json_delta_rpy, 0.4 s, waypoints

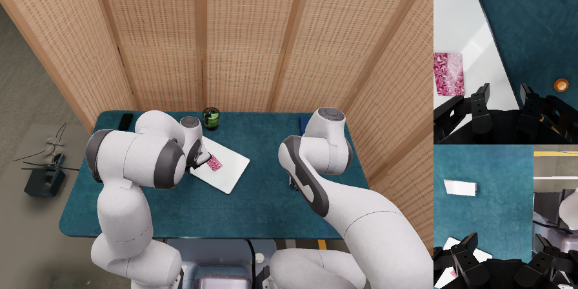R 316 -247 293, -7 1 -100, -100 -1 7, 85. L 460 159 64, -1 1 -100, -67 74 1, 48. Camera -148 37 1136, 57 2 -82, 7 -100 3

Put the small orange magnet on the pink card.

{"left": {"position": {"x": -65.8, "y": 84.0, "z": -14.1}, "rotation": {"roll": -0.5, "pitch": -0.2, "yaw": -0.7}}}
